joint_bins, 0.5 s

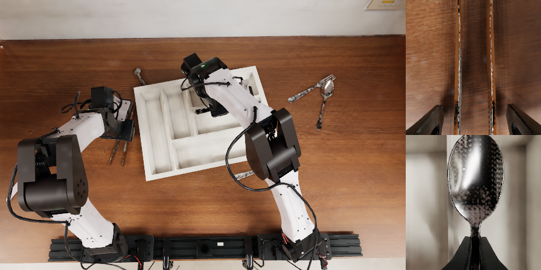R joints 31 135 117 -73 25 112, 425 -76 84, 18 -38 -91, -98 -18 -12, 8. L joints 4 107 58 -26 3 13, 365 267 14, 24 -5 -97, -15 -99 1, 54. Camera 23 4 882, 35 0 -94, -1 -100 0

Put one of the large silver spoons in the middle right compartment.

128 134 116 145 127 129 0 128 128 128 128 128 128 145
